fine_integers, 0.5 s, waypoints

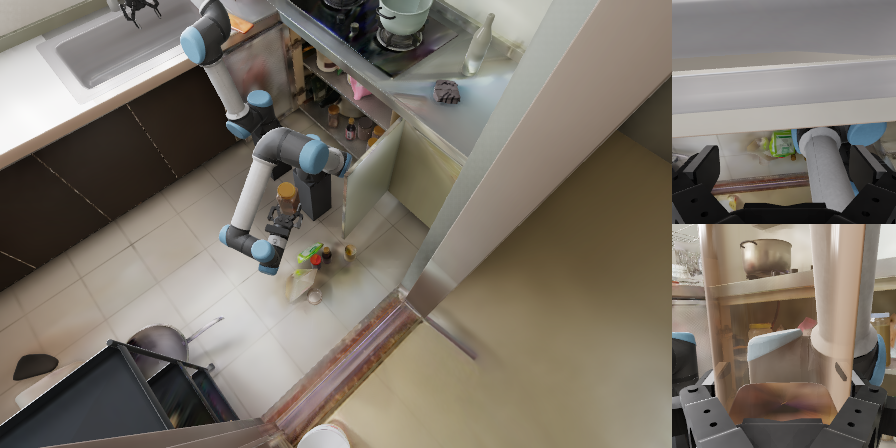R -262 -386 174, 83 54 14, 55 -83 -6, 69. L -247 527 496, 5 -46 -89, 100 -4 8, 85. Camera -623 -1073 1486, 30 33 -89, 75 -66 0
-26194,-38615,17449,-17445,-4642,-19664,6863,-24666,52698,49587,19867,18791,-4003,8496

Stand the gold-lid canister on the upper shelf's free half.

-10571,-41533,32218,-16902,-7373,-16060,2852,-24663,52689,49615,19869,18796,-4000,8499
